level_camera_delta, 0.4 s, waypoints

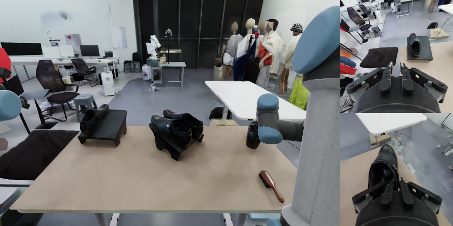R 498 484 726, 36 83 43, 84 -8 -54, 9. L -594 258 592, -6 69 72, 99 12 -3, 22. Camera 583, 0 45 90, 100 0 0

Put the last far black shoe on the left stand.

R410441549504493498491 L500500500500500500501
